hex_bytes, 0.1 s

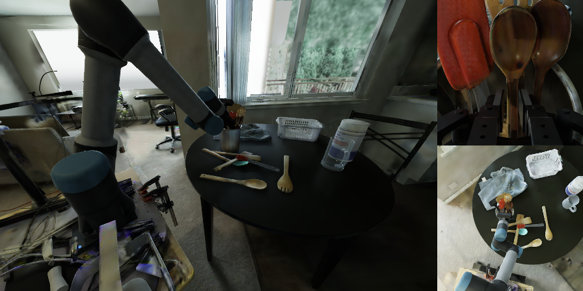R 71 287 808, 47 72 51, 76 -4 -64, 14. Camera 444, -1 46 89, 100 3 0

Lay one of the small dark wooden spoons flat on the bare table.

7FE801816800800800D35
